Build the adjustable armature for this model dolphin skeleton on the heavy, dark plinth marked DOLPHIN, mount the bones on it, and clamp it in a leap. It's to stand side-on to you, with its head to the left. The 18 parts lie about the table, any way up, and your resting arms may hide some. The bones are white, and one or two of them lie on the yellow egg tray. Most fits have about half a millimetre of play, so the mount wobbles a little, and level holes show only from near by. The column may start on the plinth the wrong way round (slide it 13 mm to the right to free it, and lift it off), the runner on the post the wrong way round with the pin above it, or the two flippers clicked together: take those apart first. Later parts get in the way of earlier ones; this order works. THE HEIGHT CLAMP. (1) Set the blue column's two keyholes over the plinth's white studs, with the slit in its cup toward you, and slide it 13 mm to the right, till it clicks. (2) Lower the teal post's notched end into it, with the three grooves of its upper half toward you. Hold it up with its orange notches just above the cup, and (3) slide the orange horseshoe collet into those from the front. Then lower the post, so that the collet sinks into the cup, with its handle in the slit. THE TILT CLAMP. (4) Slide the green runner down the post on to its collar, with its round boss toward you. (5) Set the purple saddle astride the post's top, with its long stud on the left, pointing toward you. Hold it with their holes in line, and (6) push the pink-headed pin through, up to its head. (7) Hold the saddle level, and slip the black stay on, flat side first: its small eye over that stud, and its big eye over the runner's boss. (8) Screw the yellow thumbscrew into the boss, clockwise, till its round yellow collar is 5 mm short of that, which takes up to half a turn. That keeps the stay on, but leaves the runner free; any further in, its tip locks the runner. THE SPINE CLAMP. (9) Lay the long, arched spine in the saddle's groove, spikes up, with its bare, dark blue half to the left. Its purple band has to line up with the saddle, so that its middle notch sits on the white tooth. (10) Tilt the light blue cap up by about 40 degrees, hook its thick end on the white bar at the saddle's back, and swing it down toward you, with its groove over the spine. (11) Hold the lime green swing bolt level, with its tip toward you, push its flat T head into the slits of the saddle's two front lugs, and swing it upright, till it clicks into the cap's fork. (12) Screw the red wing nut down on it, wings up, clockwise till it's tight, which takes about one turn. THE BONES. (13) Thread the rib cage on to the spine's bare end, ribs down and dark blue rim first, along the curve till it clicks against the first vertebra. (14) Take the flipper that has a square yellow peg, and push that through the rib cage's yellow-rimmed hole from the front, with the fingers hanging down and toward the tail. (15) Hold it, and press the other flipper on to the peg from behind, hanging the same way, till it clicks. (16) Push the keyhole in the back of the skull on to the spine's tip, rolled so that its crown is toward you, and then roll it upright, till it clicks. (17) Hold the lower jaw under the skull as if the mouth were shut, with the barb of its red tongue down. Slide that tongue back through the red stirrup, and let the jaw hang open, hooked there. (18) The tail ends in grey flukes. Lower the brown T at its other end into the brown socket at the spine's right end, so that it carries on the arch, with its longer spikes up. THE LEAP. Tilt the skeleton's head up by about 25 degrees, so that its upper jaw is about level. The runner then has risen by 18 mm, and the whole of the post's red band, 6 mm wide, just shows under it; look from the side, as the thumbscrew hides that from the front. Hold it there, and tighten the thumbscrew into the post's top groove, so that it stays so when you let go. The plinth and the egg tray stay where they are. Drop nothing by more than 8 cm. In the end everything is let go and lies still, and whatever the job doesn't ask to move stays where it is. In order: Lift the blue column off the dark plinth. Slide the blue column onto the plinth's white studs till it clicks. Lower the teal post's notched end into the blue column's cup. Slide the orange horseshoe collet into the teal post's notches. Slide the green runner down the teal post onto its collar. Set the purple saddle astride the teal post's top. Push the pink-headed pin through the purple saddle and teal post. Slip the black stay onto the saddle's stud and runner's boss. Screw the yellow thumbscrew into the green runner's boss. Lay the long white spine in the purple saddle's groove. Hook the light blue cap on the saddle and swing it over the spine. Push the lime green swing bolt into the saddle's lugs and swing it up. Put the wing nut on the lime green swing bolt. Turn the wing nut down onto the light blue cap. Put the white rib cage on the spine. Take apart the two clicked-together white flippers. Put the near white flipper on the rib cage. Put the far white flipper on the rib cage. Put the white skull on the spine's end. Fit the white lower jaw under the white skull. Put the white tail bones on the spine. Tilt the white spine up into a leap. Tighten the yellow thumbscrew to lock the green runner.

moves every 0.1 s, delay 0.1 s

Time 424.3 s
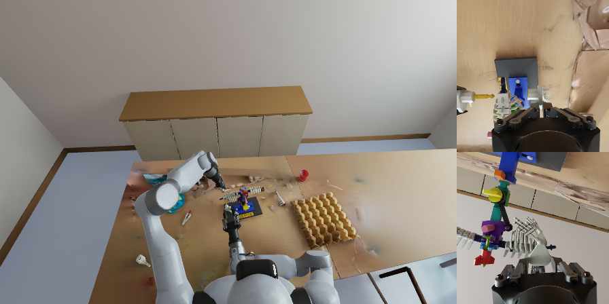C549 R496769387479498598405525480038e598769310 L491776413533594504481502598006e434664335

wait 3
R499500502
R499501505
R500501505
R500500503e500505493
Re500505492
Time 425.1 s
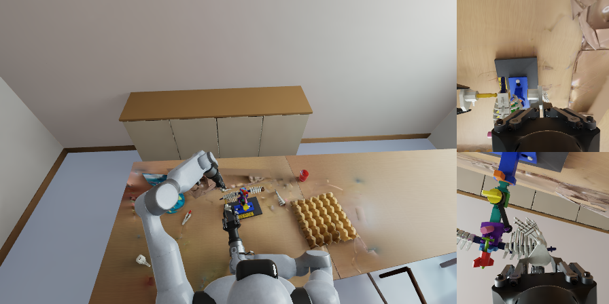C549 R496769389479498598405526480038e597769310 L491776413533594504481502598006e434664335

hold
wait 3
R500499502
R499499504
R499499506
R499500507
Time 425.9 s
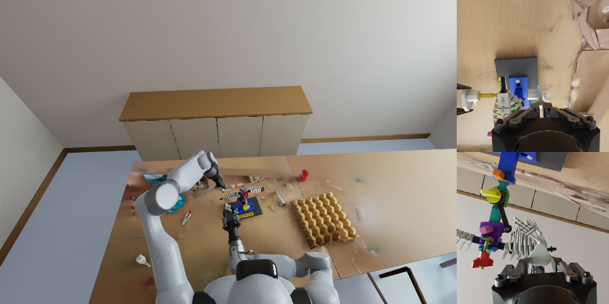C549 R495769390479499598405526480038e597770309 L491776413533594504481502598006e434664335

R499500506e499504495
R499499506e498504495
R500501505
R499500506
R499500506
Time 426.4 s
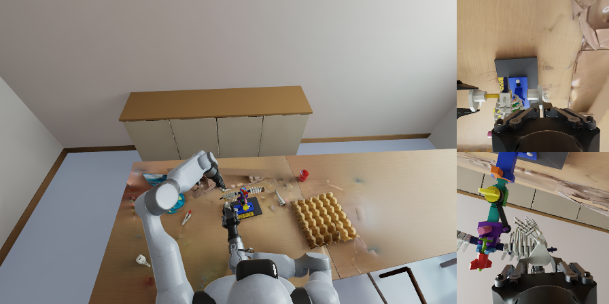C549 R495769393479498598405526480038e596771308 L491776413533594504481502598006e434664335

R499500506
R499500506
R499500507
R499500507
R499500506
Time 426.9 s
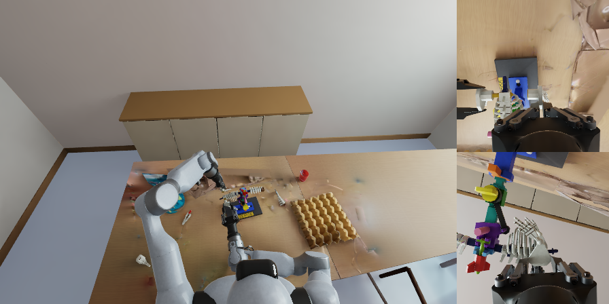C549 R494769395479498598405526480038e595771309 L491776413533594504481502598006e434664335

R499499506
R499499506
R499499507
R500500504
R500500502
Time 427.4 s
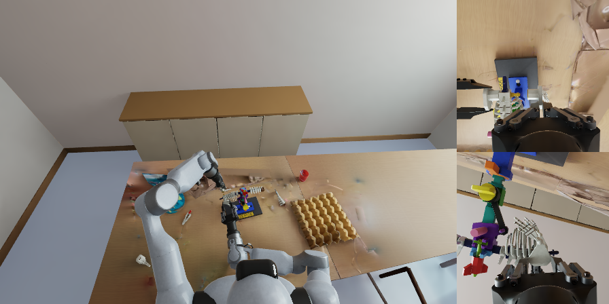C549 R494769398479499598405526480038e595770311 L491776413533594504481502598006e434664335

hold
hold
L501500498
L502500496499501499495
L503500495
L502500498501500498495
